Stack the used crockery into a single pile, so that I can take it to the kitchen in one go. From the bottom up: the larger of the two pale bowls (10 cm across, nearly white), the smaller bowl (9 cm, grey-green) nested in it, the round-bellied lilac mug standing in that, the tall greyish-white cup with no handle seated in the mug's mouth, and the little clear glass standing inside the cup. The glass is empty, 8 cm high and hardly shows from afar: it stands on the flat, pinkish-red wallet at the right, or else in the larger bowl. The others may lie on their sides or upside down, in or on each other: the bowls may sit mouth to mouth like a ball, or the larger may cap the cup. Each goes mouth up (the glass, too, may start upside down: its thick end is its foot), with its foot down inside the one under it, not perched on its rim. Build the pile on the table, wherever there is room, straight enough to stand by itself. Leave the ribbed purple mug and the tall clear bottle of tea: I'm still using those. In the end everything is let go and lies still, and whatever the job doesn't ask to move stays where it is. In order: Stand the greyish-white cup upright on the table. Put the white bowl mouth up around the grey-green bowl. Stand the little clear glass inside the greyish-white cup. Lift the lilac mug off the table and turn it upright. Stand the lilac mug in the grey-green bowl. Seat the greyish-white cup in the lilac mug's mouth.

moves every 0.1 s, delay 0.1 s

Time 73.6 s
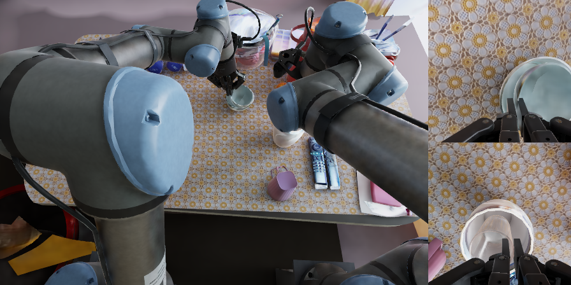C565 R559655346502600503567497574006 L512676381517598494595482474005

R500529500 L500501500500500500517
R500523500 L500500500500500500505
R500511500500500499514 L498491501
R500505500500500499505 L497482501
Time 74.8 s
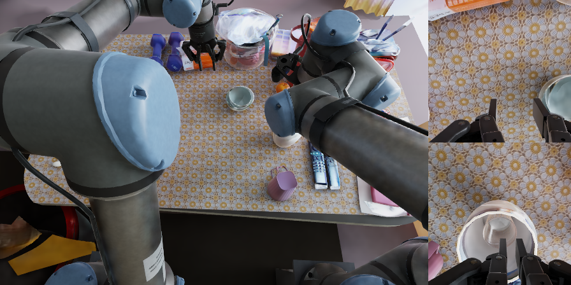C565 R559654345503600503567496574011 L487658397506599486600494497040

R499474499 L428502523493486508500
R499481499 L426501516493486509500
R499492499 L425502507494487509500
R499495500 L426502502494487508500
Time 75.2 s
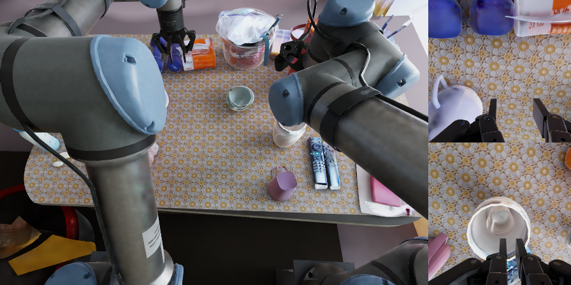C565 R559646345503600503567496574011 L461659404498597478599505514040

L436503498495489507500
L447504498495490506500
L469507497497494504500
L482510497498496503500
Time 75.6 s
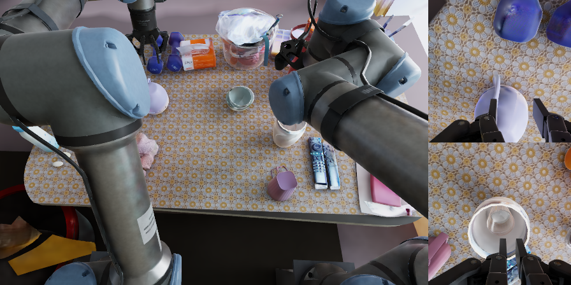C565 R559646345503600503567496574011 L441660403494596471596514526040

L495508498
L497504499
hold
hold
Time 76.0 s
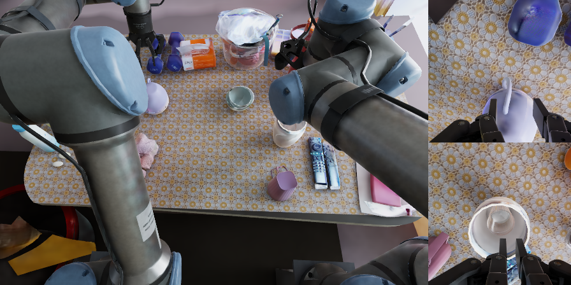C565 R559646345503600503567496574011 L440662402493595471595515527040

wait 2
R499500500500501501500 L499503500499503500500
R498500500500502502500 L499507499498507501500
R495499500500504504500 L498515497496511502492
R492498500500505505500 L498521495496513503491
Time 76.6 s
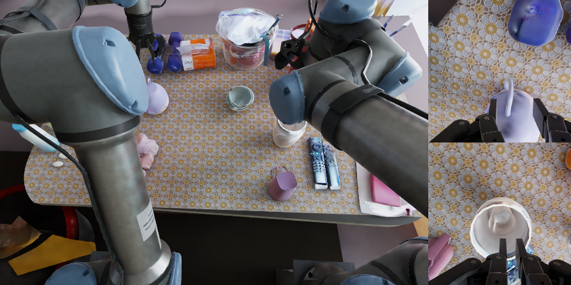C565 R558646345501600503568497573011 L439663402491595470596516522040

R489496499499507508500 L497526492497509502492
R487496499499509509500 L497528491499504501500
R484494499499511512505 L496529490
R482494499499512513505 L495529490
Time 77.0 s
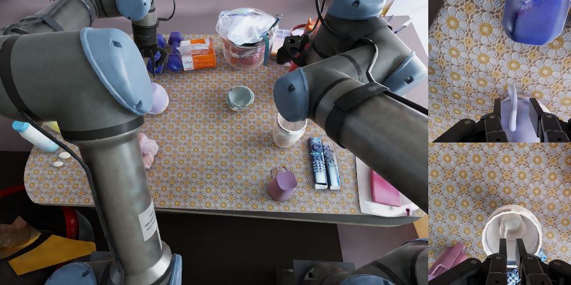C565 R554644344492600501575505566012 L438672399486594468597519512032

R481494498498513514507 L496524492
R481495498498514514500 L497519494
R480495497498514514500 L499510497500500500479
R480494497499514514500 L499505498499500500479
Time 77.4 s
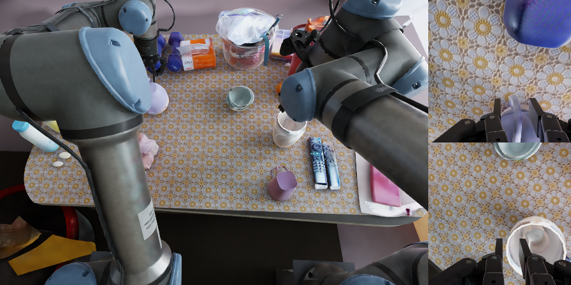C565 R547642343475597502582521553019 L437680397486594468597519512031

R480494497499514514500 L500500500500500500472
R481494498499514514500 L500499500500500500488
R481494498498514515506 L500500500500500500490
R480494498498514514506 L500499500500500500491
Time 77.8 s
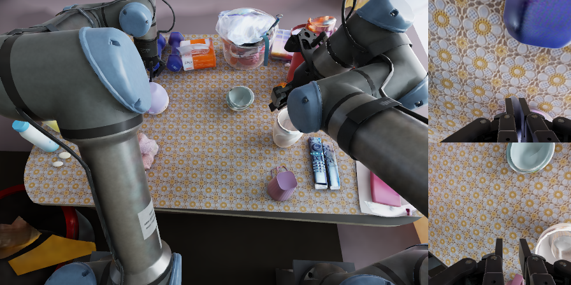C565 R539640342458591506585537537019 L437680396486594468597519512009

R480494498498514514507 L500490500500500500492
R481494498498514514500 L500482500500500500492
R481494498498514515500 L507466497499502495492
R481495498498514514500 L514457495498504490492
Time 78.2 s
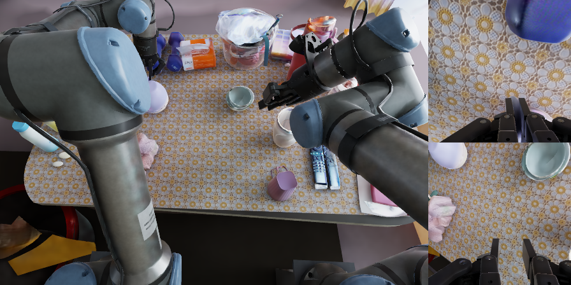C565 R532637342444582512582553521026 L437677396486594468598519512009

R481495498499513514505 L532458488496508477492
R480496499498513514505 L544466483495511468492
R481497499498514514506 L552471479494512462492
R481497499498514514500 L552471479494512462492
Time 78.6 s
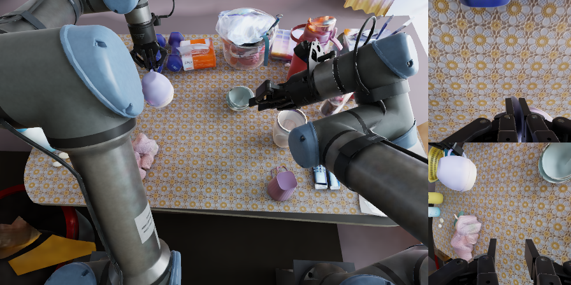C565 R525635341433571521574567506031 L449664391511592463599489501009

R482498499498514514500 L552470479494512463492
R481498500498513514500 L552471479494513462492
R482499501498513514500 L551472479494513463492
R484500502498513513500 L551473479493513462492
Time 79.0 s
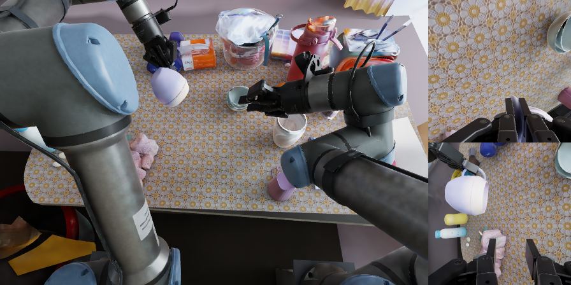C565 R518633341426559532560580492033 L468653384545575452582444489009

R487503503498512512500 L551472479493512463492
R488504505498510510500 L551473479493513462492
R490505505499508508500 L550473479494512463492
R492505505499507507500 L549474479494512463492
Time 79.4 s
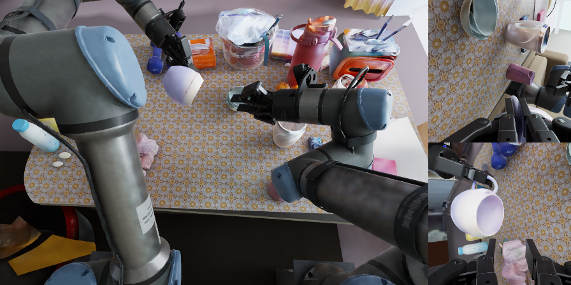C565 R513633342423549541546587482033 L487643376565544438545412485009

R494506504499506506500 L542477482495510469492
R495505504499505505500 L535481485496509474492
R496504503499504504500 L523487490497506483492
R498503502500503503500 L517491493497504488492
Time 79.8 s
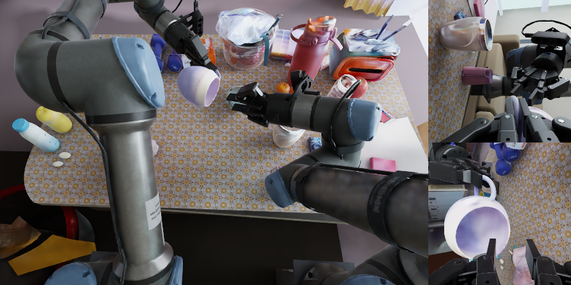C565 R510635344423544546538590478033 L501635370568514428507401487009

R499502500 L508496497498502495492
R500502500 L504499499
hold
hold
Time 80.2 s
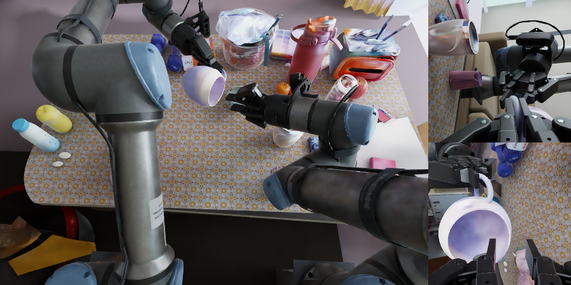C565 R510635344423542548536591478033 L504633369567508426499401488009

hold
hold
R494504504
R486507508
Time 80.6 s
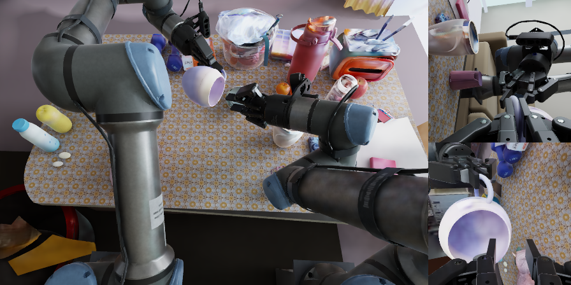C565 R510636344423542548536591478033 L504633369567508426499401489009

R478511512
R476512514
R479511513
R483508511
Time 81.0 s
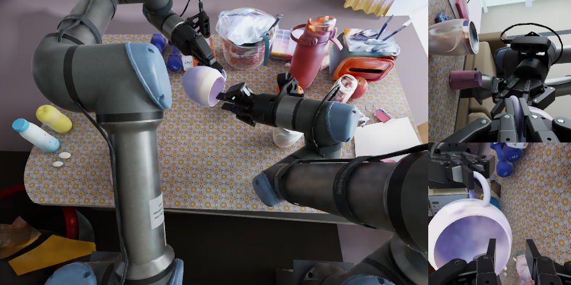C565 R502640349423542548536591478033 L504633369567508426499401489009

R491504505500500499478
R496501502500500499478
R500500500500500499471
R500500500500500500488
